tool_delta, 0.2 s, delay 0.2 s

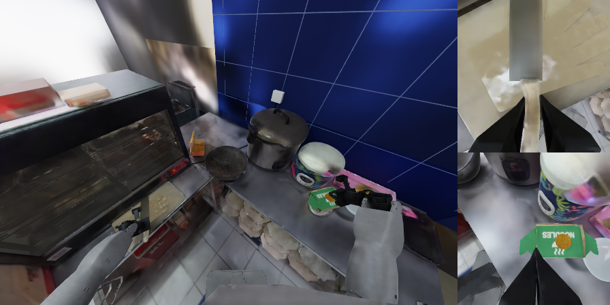R 549 657 314, -13 81 57, 97 -1 23, 0. L -502 861 217, -16 93 33, 91 1 41, 27. Base. Camera 892, 0 72 69, 100 0 0

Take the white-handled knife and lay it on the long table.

R496500500500499501500 L499501499499499500473 B500500500
